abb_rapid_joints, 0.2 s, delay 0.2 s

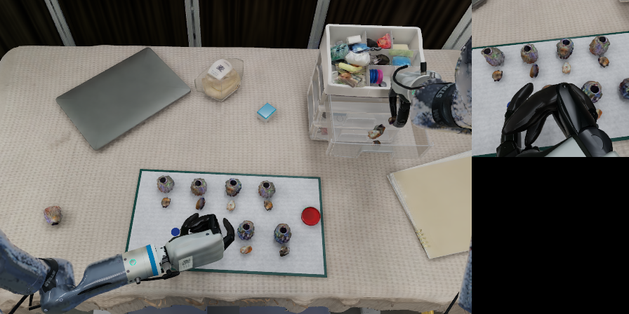R joints 101 -57 -42 -92 0 18 -14, 475 -339 198, -22 20 -95, 96 -10 -25, 16, tips -14 99 108, -30 119 133, -30 80 81, -46 82 72, -61 84 62. L joints -42 -102 13 -74 111 70 83, 303 40 78, 70 -10 -71, -15 -99 -2, 52, tips 24 92 119, 42 137 132, 35 83 75, 52 79 71, 66 78 58. Camera 9 -4 871, 49 -1 -87, 0 -100 1
T_ROB_R: MoveAbsJ [100.6,-56.7,-41.8,-92.0,-0.1,17.9,-14.4], vmax, fine, tool0;
T_ROB_R: g_MoveTo 15.6;
T_ROB_R: Set_thumb [-14.4,98.9,108.4];
T_ROB_R: Set_index [-30.4,118.7,132.6];
T_ROB_R: Set_middle [-30.5,80.2,80.9];
T_ROB_R: Set_ring [-45.7,81.7,72.0];
T_ROB_R: Set_little [-60.8,83.6,61.6];
T_ROB_L: MoveAbsJ [-42.1,-101.6,12.8,-73.7,110.8,70.1,83.5], vmax, fine, tool0;
T_ROB_L: g_MoveTo 51.5;
T_ROB_L: Set_thumb [24.1,92.2,118.8];
T_ROB_L: Set_index [42.2,137.0,132.2];
T_ROB_L: Set_middle [34.7,82.7,74.5];
T_ROB_L: Set_ring [52.1,79.2,70.9];
T_ROB_L: Set_little [66.0,77.9,57.6];

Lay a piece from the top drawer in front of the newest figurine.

T_ROB_R: MoveAbsJ [104.4,-52.7,-42.5,-97.3,-0.2,18.6,-15.2], vmax, fine, tool0;
T_ROB_R: g_MoveTo 0.0;
T_ROB_R: Set_thumb [-14.5,98.8,108.6];
T_ROB_R: Set_index [-30.5,119.5,132.9];
T_ROB_R: Set_ring [-45.7,81.7,71.9];
T_ROB_L: MoveAbsJ [-41.4,-96.8,9.8,-85.0,104.1,64.4,88.6], vmax, fine, tool0;
T_ROB_L: g_MoveTo 58.6;
T_ROB_L: Set_thumb [23.8,92.8,118.2];
T_ROB_L: Set_middle [34.7,82.7,74.4];
